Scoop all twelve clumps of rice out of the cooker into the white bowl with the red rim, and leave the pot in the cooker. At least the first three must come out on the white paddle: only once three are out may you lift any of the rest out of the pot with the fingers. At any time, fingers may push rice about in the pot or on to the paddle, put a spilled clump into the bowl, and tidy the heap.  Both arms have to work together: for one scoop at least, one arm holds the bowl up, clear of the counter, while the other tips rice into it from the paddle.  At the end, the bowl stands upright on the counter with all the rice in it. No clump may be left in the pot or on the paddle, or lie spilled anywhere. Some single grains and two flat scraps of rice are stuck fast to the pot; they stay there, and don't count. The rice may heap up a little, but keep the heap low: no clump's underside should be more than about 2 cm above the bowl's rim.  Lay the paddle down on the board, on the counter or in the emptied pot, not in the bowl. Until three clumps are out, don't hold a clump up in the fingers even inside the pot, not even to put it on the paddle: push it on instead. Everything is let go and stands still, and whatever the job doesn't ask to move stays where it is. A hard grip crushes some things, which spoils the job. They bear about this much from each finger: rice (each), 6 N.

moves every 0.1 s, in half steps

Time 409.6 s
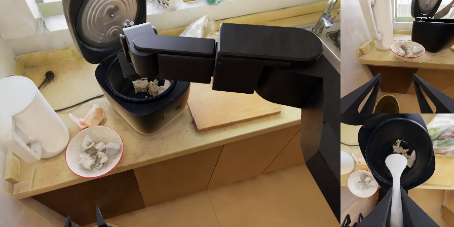C557 R481634366494595531595496531016e552576327 L444675284467524591594500534070e482664166

R460628501503546505490
R468598503483526501490
R481570507463506500490
R513554535468508509490
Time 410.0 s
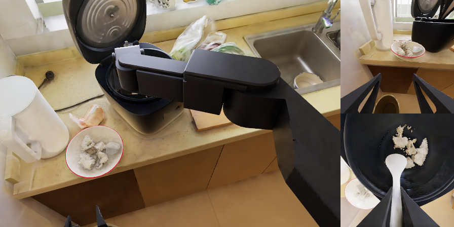C557 R476651368496598521598500519016e541588324 L444675284467524591594500534070e482664166

R528566541472508519490
R521558514479506515490
R522546502489508503490
R502520492494502500490
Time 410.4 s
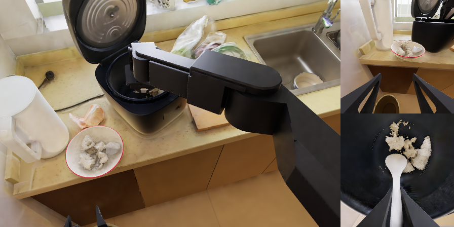C557 R479657373490599512599508515016e543592325 L444675284467524591594500534070e482664166

R493510488
R493510490
R489510486
R491508487
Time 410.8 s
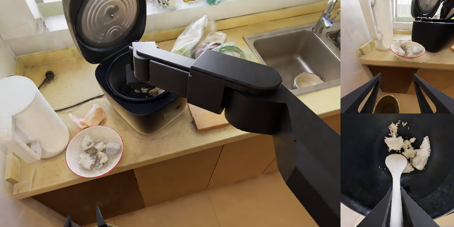C557 R480657373490599512599508514016e543592325 L444675284467524591594500534070e482664166

R491508489
R493508490
R496508493
R501504496
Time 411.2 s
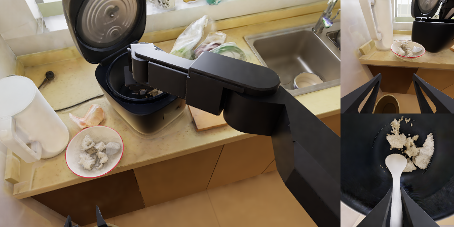C557 R478658372490599511598508515016e542592325 L444675284467524591594500534070e482664166

R502502499
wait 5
R503506505
R502510509496500499490
R502510507
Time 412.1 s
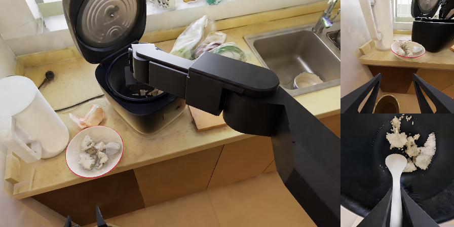C557 R479659373490599509598509515016e542593324 L444675284467524591594500534070e482664166

R503508511
R498510506
R497510503
R496506499
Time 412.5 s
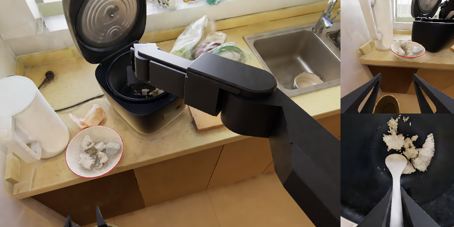C557 R480661374490599508599509514016e541593324 L444675284467524591594500534070e482664166

R496502499
R494500498
R494500498
R494500498
R496498499
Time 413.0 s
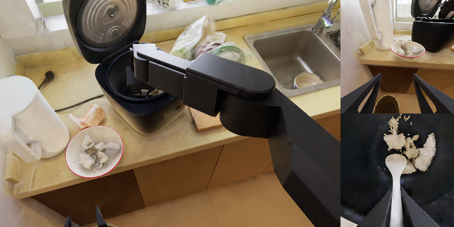C557 R479661374490599508599509515016e540593324 L444675284467524591594500534070e482664166

hold
hold
hold
R502500507500498500490
R502504513
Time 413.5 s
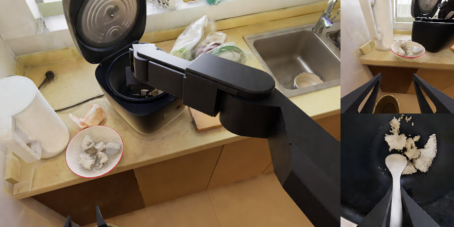C557 R479661374489599508598509516016e540593323 L444675284467524591594500534070e482664166

R504508516
R504512514502500501490
R505512512504498501490
R505518510509498498490
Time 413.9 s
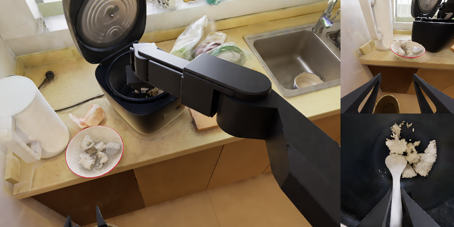C557 R478662377488599510598510518016e538594323 L444675284467524591594500534070e482664166

R508522509513498498490
R506524508514496496490
R500500500500500500490
R500500500500500500490
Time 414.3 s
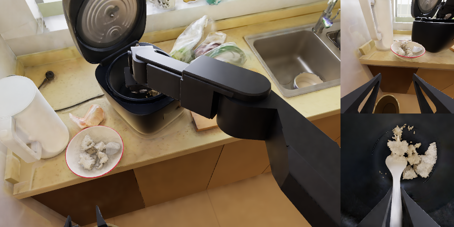C557 R477662376489598514598508519016e538594323 L444675284467524591594500534070e482664166

hold
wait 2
R502498501504500501490
R502494501
R504492501506500502490
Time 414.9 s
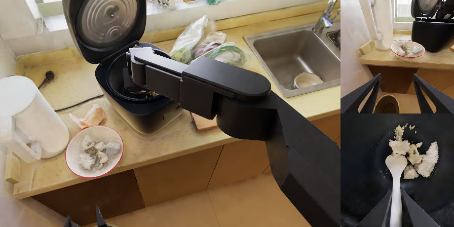C557 R476662375489598516598508519016e538594323 L444675284467524591594500534070e482664166

R510490509
R513488514
R513486518504502501490
R513486520
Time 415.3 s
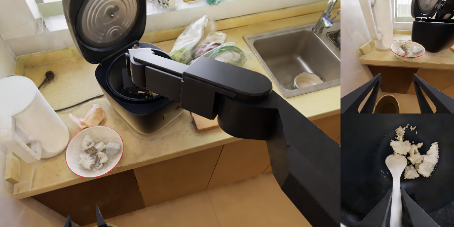C557 R476662375488598517598508520016e539594323 L444675284467524591594500534070e482664166

R514486523
R514484525508504502490
R514482523510506501490
R515482521512504501490
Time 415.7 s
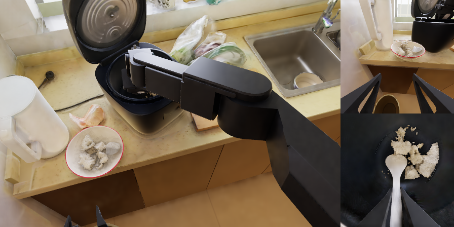C557 R475662375488598518598508520016e539595323 L444675284467524591594500534070e482664166

R517480521514502502490
R520478525514502502490
R517476526512504503490
R517476526510504503490
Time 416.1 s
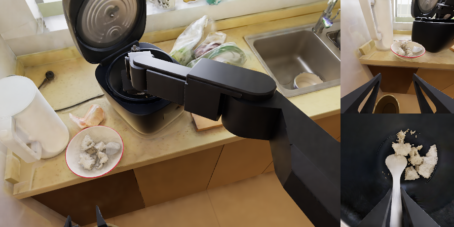C557 R475661375487596523597508521016e542595324 L444675284467524591594500534070e482664166

R518480524506504502490
R520482525504504499490
R517482526504504499490
R500500500500500500490
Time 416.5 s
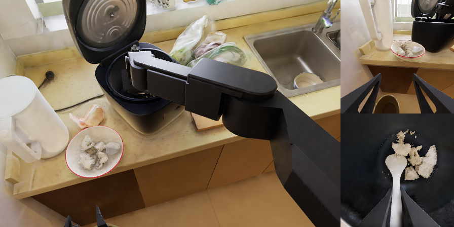C557 R476661375487596523597508521016e542595324 L444675284467524591594500534070e482664166

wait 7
R510494503494494498490
R518488503488488497490
R531488509494488492490
R541486516503488490490
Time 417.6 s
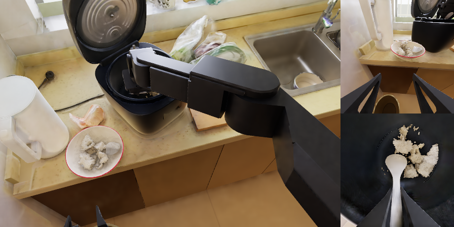C557 R478661375488598517596507528016e544594325 L444675284467524591594500534070e482664166

R538490513502486492490
R528492504499484496490
R521488506501486496490
R518488509501488498490
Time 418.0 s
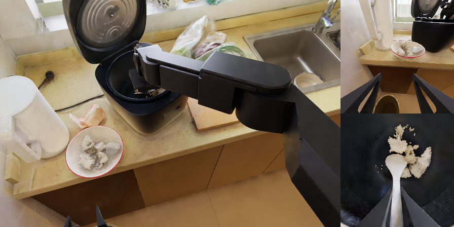C557 R482661375489598516593505536016e548593327 L444675284467524591594500534070e482664166

R519490512499492498490
R521490512499494498490
R523490515501492498490
R521490514
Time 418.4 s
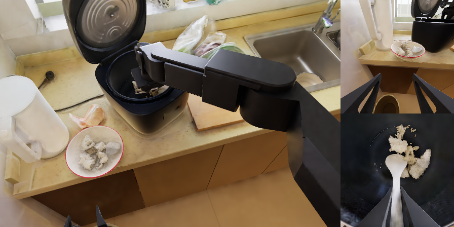C557 R484660376488598513590505543016e551592327 L444675284467524591594500534070e482664166

R517492513
R514492510
R514492510
R514492510
R514492510
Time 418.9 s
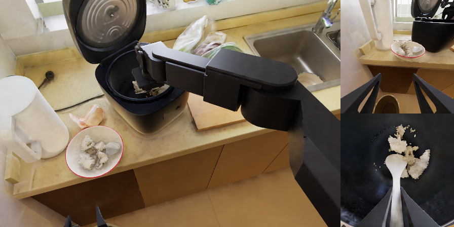C557 R484660376488598514590505544016e551592327 L444675284467524591594500534070e482664166

R512492510
R508496507
R507498504
R504502501
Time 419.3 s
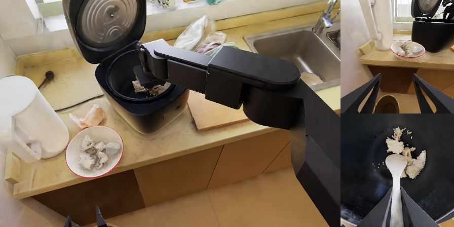C557 R486659377489598514590504544016e552591328 L444675284467524591594500534070e482664166

R499504498
R499504498
R499504498
R499504498
R499504498
R499504498
R499504498
R499504498
hold
R496504499505500497490
R493506502510500495490
R492506500507498496490
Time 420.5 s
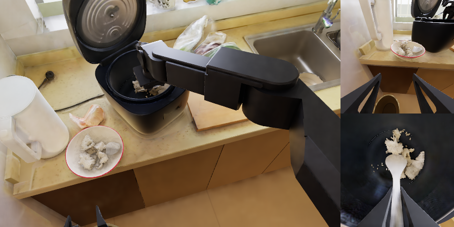C557 R486659378491598517590501543016e551591328 L444675284467524591594500534070e482664166

R494504498
R494500498
R494502498
R494498500504500499490
R496498501507500498490
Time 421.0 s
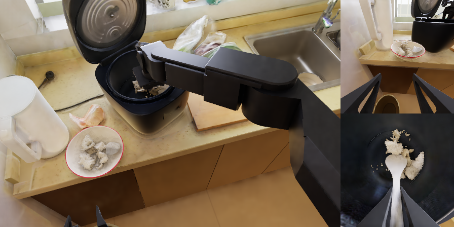C557 R485659378491598519590500543016e551591327 L444675284467524591594500534070e482664166

R496494499
R494490498
R494488498505498504490
R497488497507498504490
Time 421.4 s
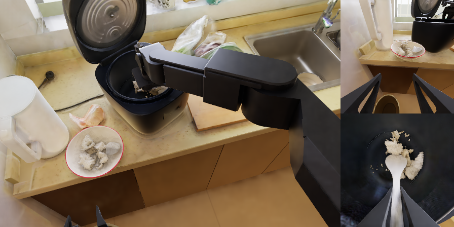C557 R485659377492598521590498543016e551591327 L444675284467524591594500534070e482664166

R500486500507498504490
R500486500507498504490
R499486502507500504490
R501486502509500505490
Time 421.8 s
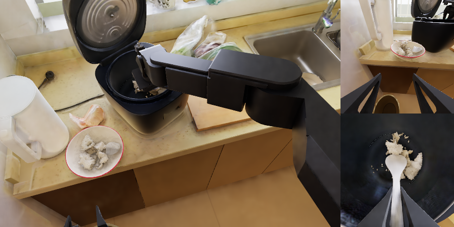C557 R485658377491596525590497543016e553591328 L444675284467524591594500534070e482664166

R501486504508500507490
R501486504508498507490
R499486504507498506490
R499486504507500506490
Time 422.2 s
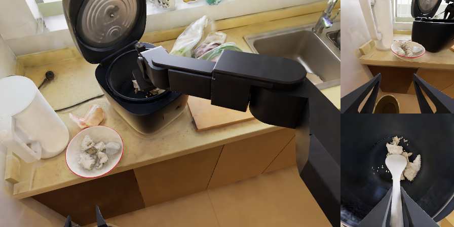C557 R485657377488595530590497543016e555591328 L444675284467524591594500534070e482664166

R499486504507500506490
R499488504507500504490
R501492498
R497496497
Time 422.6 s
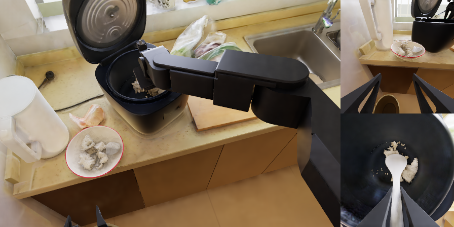C557 R486656379488593534591496542016e556591329 L444675284467524591594500534070e482664166

R494498500
R494498505
R500500500500500500490
R500500500
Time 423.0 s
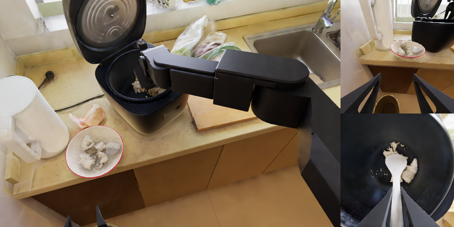C557 R486656380488593535591496542016e556591329 L444675284467524591594500534070e482664166

R495500496
R495500496
R495500494
R495498496
R495500496
R495500494
R497500497
R497500497
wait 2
R494500486498504501490
R488500476495508503490
R476500466490506499490
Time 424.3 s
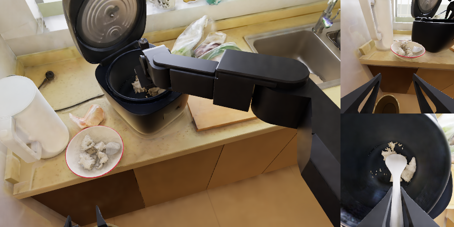C557 R487655379489593534593497538016e556591329 L444675284467524591594500534070e482664166

R467500461487504496490
R461500468485506496490
R472498481485510496490
R487502501487512496490
